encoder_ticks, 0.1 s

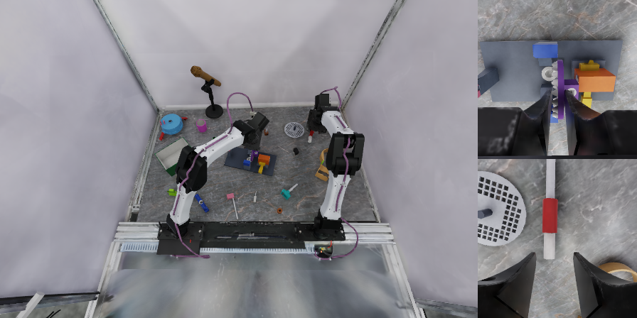R joints -3 124 101 -37 10 10, 505 -349 83, 48 -19 -86, -28 -96 5, 46. L joints -44 122 109 -50 -14 -25, 376 -22 125, 48 -13 -87, -26 -96 1, 14. Camera -173 0 971, 50 5 -87, 1 -100 -5
2014,3455,3193,1624,2162,2163,46,1550,3440,3290,1482,1891,1760,14

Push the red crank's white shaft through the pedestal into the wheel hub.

2005,3482,3243,1626,2153,2185,47,1550,3440,3290,1482,1892,1760,0
